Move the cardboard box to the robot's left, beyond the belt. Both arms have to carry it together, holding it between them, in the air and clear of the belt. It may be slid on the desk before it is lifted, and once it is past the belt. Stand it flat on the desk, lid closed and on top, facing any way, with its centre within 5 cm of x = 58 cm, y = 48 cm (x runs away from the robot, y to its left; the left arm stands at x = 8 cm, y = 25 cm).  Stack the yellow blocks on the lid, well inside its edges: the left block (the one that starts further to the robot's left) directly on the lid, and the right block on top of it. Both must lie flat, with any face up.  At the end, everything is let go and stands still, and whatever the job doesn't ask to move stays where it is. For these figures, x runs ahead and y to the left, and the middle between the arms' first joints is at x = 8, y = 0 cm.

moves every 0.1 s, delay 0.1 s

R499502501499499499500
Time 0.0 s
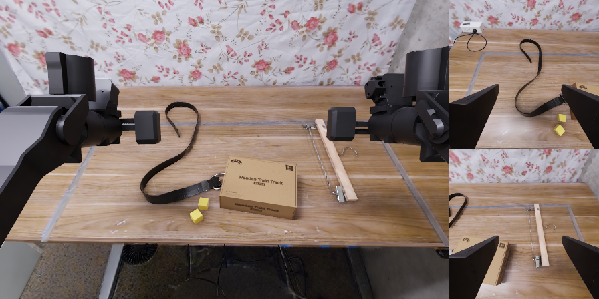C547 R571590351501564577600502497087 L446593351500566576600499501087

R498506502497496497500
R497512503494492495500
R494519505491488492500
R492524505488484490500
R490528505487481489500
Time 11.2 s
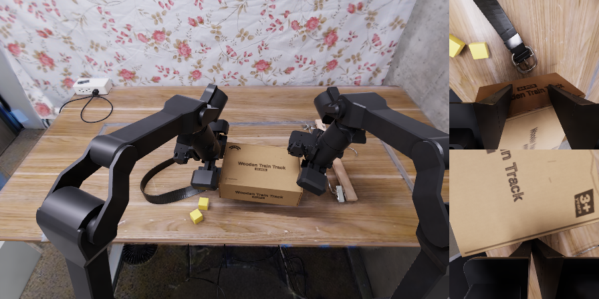C547 R549635349476597509540501591000 L496634357522595522517474595049

R479498500501498503500 L493498497
R478498500501498502500 L493498498
R481498500 L496498497500501498500
R482498500500498502500 L496499497
R480498500500498502500 L494498497500500498500
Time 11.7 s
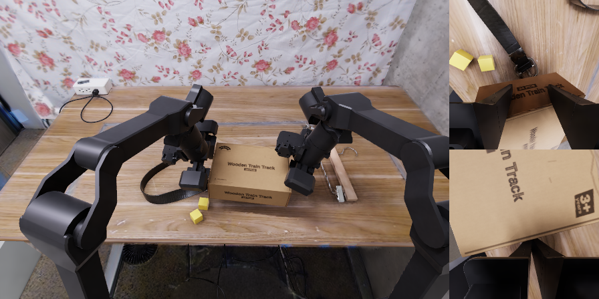C547 R543635349476597509540501592000 L490634356522595522516474595049

R478497500500498503500 L492499497
R478497500500498503500 L492498497
R478497500501498502500 L492498498
R477497500501497502500 L493498498
R478498500500498502500 L493499497500501498500
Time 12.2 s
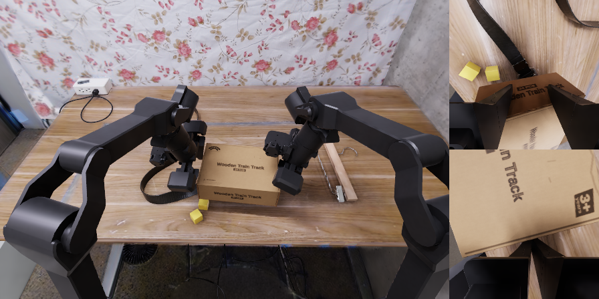C547 R534635350476597509538501592000 L481634356522595522514474596049

R480498500500498502500 L494499497
R480497499501498503500 L494499497
R479497499501498504500 L493498498500501498500
R478498499501498503500 L493498498
R478497500501498503500 L493499498
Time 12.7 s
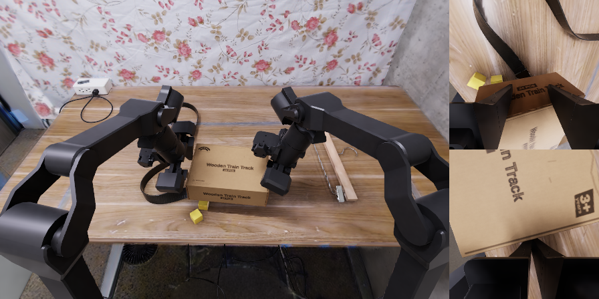C547 R528636350475596509538501593000 L475634355522595522513474596049

R478497500500498504500 L492499498500501498500
R478496500501498504500 L492498498
R478497499501499504500 L493499498
R479497499501499503500 L494499498500500498500
R479496500501498504500 L494499497
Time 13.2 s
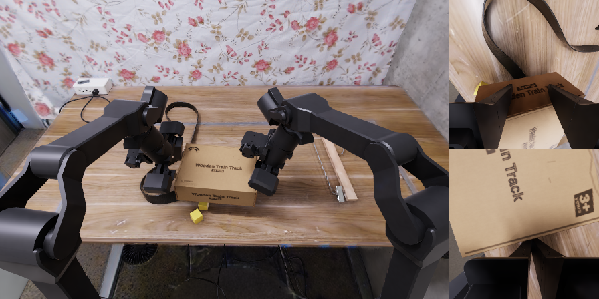C547 R520636350474596510537501593000 L467634355522595523512474596049

R478496499501498504500 L493499497
R478496499501498505500 L492499498
R477496499501498505500 L492499498
R478496499501499505500 L492498498
R478496499501499504500 L492498498500501498500
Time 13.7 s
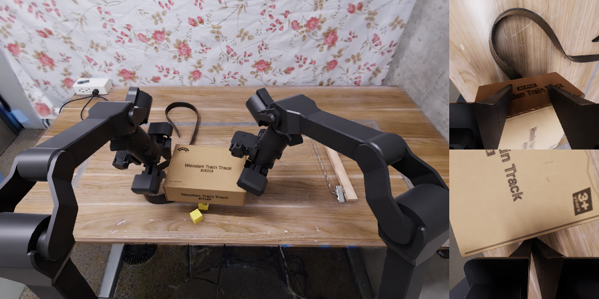C547 R513636350470595510537502593000 L460634355522595523511474596049

R478496499501498504500 L493499498
R479496499501498504500 L494500498
R479496499502499505500 L494499498500501498500
R478496499502499505500 L493499498
R478496499502499505500 L492499498500500498500
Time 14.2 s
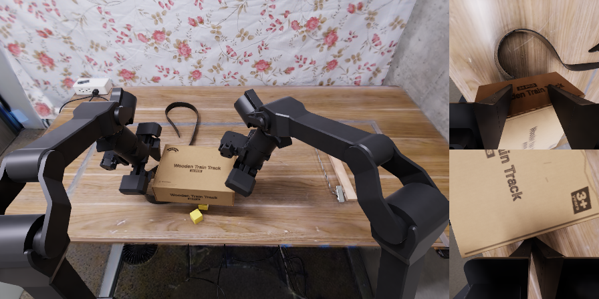C547 R506636350467593513538501593000 L453634354522595524509474596049

R478495499501498505500 L492499498
R478495499501498506500 L493500498
R477495498502498506500 L492499498
R478495498502499505500 L492499499
R479495498501499505500 L494499499500501498500
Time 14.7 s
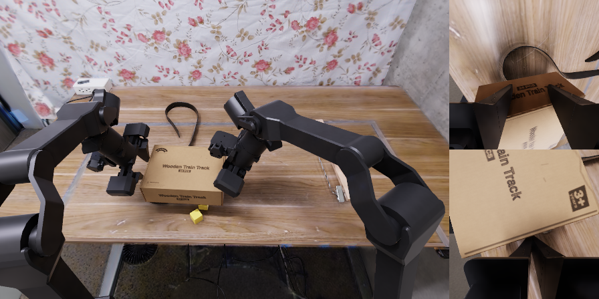C547 R498636350462591514538501592000 L446634354522594524508474596049

R479495499501498505500 L494500499
R478495499502498505500 L493500498
R478494499502499506500 L492500498500501498500
R478495498502499506500 L493499499
R478495498502498505500 L492500499500500498500
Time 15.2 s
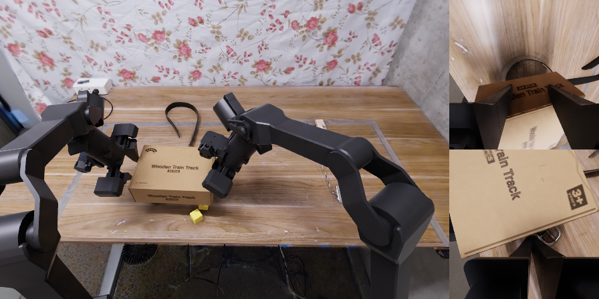C547 R491635351458589516539501592000 L439633353522594525507473596049

R478495498502498505500 L492500499
R478495498502498506500 L493500499
R479494498502499505500 L494499499
R479495498501499505500 L493499500
R478494497501498505500 L493499499500501498500
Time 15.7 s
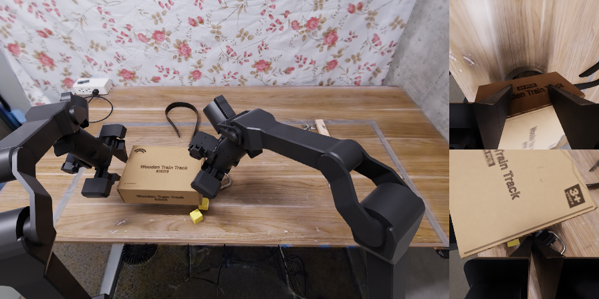C547 R484635351453587518539502592000 L431633353522594525506473596049

R478494498502498506500 L493500499
R478494498502499506500 L493500499
R478494498502499506500 L492500499499500498500
R477493497502498505500 L492499499
R478494497502498505500 L492500500
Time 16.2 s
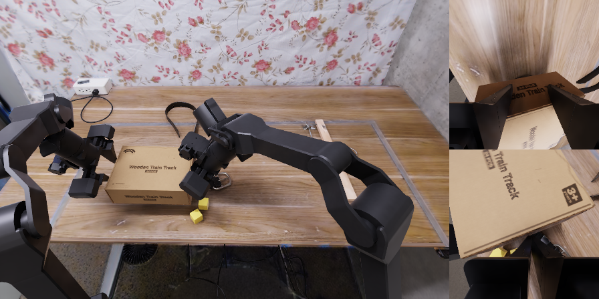C547 R477635351449584520540502592000 L425633352521594525504473596049

R479493497502498505500 L494500500
R479494497502499505500 L494500499
R478493497502499506500 L494500499500501498500
R477494497502498506500 L493500499
R478494498502498505500 L492500500500500498500
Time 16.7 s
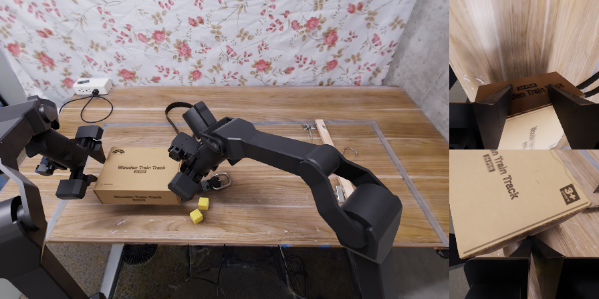C547 R470635352445580523540502591000 L418633352521594526503473596049

R478493497502498506500 L492500500
R478493497502498506500 L493499500
R479493497502499505500 L493500500
R479493497502499505500 L493500500
R479493496502498505500 L494500500500501498500
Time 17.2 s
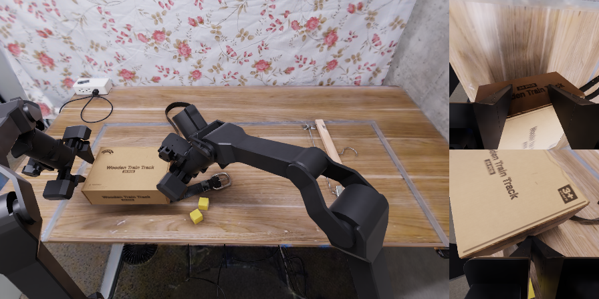C547 R463635352441577525541502591000 L410633352521594526502473596049

R479493497502498505500 L494499500
R478493497502498505500 L493500499500500497500
R478492496502498505500 L492500500
R478492496503498505500 L493500500
R478492496503499505500 L493500500
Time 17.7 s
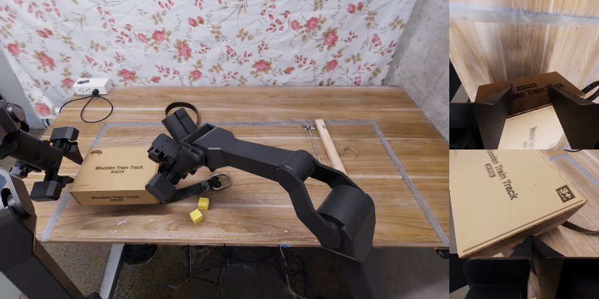C547 R455635352437573527541502591000 L403633351522594526501473596049

R478494496502499505500 L493500500
R479493496501498505500 L494500501500501498500
R480493497502498505500 L494500500
R480492497502499505500 L494500500
R478492496502499505500 L493501501500500498500
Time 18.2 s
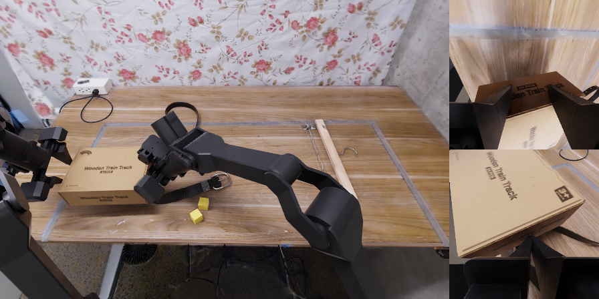C547 R447635352434569529541502591000 L395633351521594527500473596049

R478492496502498504500 L493500501
R478492496502498504500 L493501500
R478491495502498505500 L493500501
R479493494502498505500 L493500501
R480492495502498505500 L494499501
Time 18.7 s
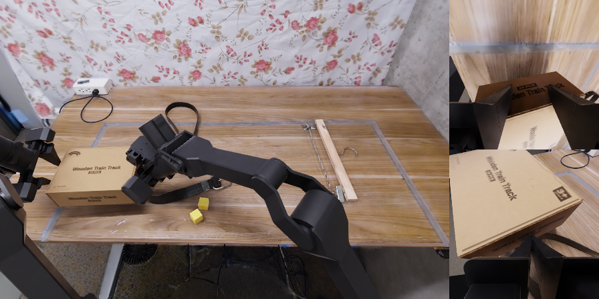C547 R440635353432566530542502591000 L388633350521594527499473596049

R480493496502499504500 L494501501
R479493496502499504500 L494502501
R479494495502499504500 L493502502
R479494495501499504500 L493502502
R479494495502499504500 L493502502
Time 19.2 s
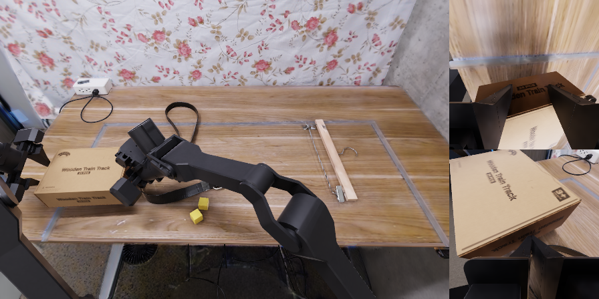C547 R433636353430563532542502591000 L381634350521594527499473596049

R479494495502499504500 L493503501
R479494495502499504500 L493502502
R482494495501499503500 L496502502
R486499494501498503500 L500507502
R489504495501498503500 L503513502
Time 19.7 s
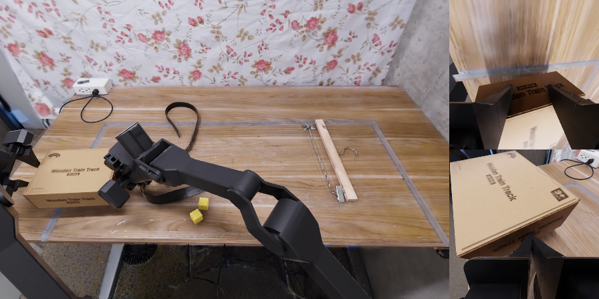C547 R427637352429561533543501590000 L375635350521594527498472596049

R491507495 L505514502
R491506494 L505513502
R491505495 L505512502
R491504495 L506511502
R491501494501498502500 L506510502
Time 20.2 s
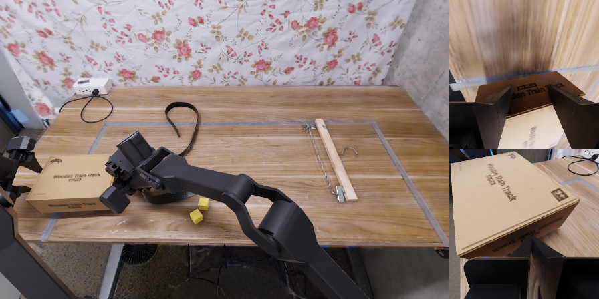C547 R425643352428561533543501590000 L374642350521594527498472596049

R493501494 L507509502
R494501495 L508508502
R494501495 L508509502
R493499495501499502500 L508508502
R494499495 L508507502
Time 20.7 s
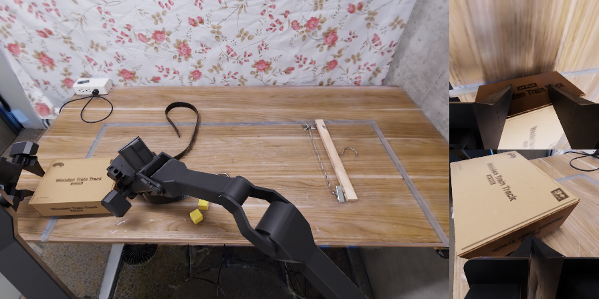C547 R425647352428561534543501590000 L373646350521594527499472596049

R494499495 L508506502
R494497495501498502500 L508505502
R494496495501498503500 L508504502
R494497495501498503500 L508505501
R494498495 L508505502
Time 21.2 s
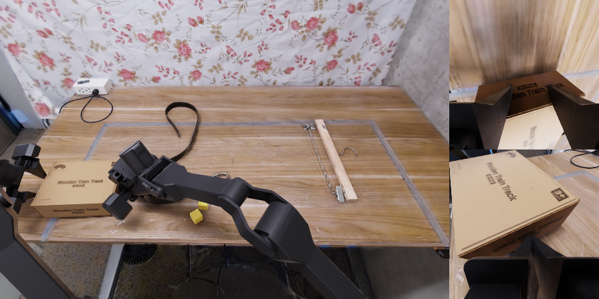C547 R425650352428561534543501590000 L373647350521594527499472596049

R494497495 L508504502
R494495494 L508503502
R494496495 L508504502
R494497495 L508504502
R494497495 L508504502
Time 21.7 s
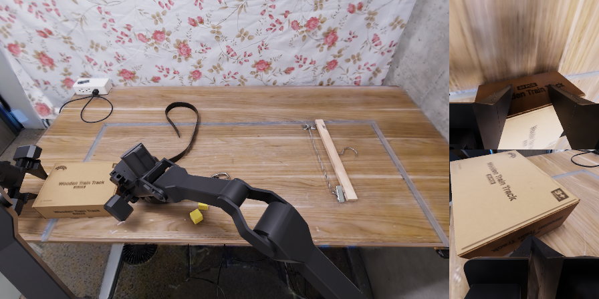C547 R425651352428560534543501590000 L373649350521594527499472596049

R494497495 L508505502
R494498495 L509505502
R494497495 L509503502
R495497495 L509502501
R495496495 L509501502
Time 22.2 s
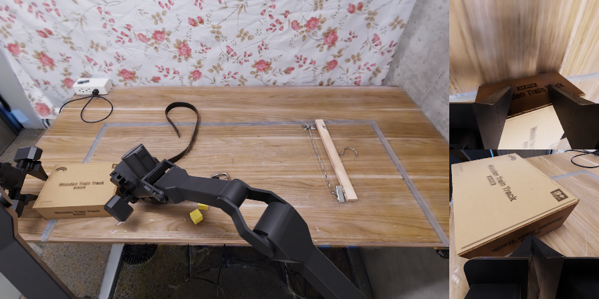C547 R425651352427560534543501590000 L373650350521594527499472596049

R495497495 L509501502
R494495495 L509501502
R495496495 L509501503
R495496495 L509501502
R495497495 L509501502
R495497495 L509501502
R495497495 L509501502
R495496495 L509501502
R494495495 L509501502
R495496495 L509502502
R495496495 L509501502
R495497495 L509501502
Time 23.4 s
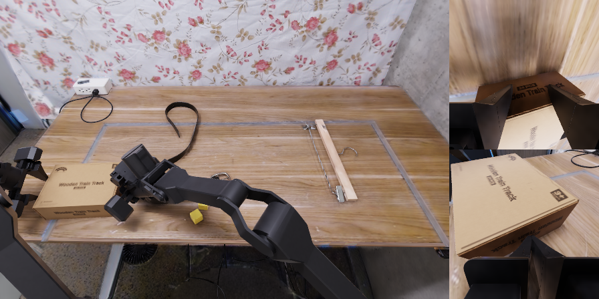C547 R425651352427559534543501590000 L373650349521594527499472596049

R495496495 L509501502
R495496495 L509501502
R494495495 L509501503
R500494493 L504501502
R506493492 L499500502
R509494491 L496499502
R510492494 L493498501
